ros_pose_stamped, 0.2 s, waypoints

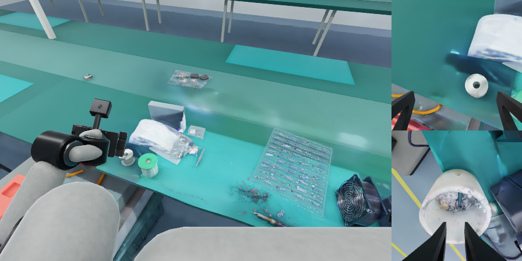R 147 -420 107, -1 2 -100, 66 -76 -2, 19. L 454 330 166, 73 14 -66, -2 -97 -23, 89. Base. Camera 64 63 599, 70 0 -71, 0 -100 0
right_pose: {position: {x: 0.1465, y: -0.4202, z: 0.1067}, orientation: {x: -0.937, y: -0.350, z: 0.003, w: 0.010}}
right_gripper: {position: 0.0195}
left_pose: {position: {x: 0.4541, y: 0.3305, z: 0.1661}, orientation: {x: -0.911, y: 0.053, z: -0.397, w: 0.102}}
left_gripper: {position: 0.0890}
base: {forward: 0.0000, left: 0.0000, turn_left: 0.000}

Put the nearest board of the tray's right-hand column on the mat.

right_pose: {position: {x: 0.1575, y: -0.4139, z: 0.1265}, orientation: {x: -0.932, y: -0.363, z: 0.009, w: 0.007}}
right_gripper: {position: 0.0022}
left_pose: {position: {x: 0.4542, y: 0.3308, z: 0.1661}, orientation: {x: -0.911, y: 0.053, z: -0.397, w: 0.102}}
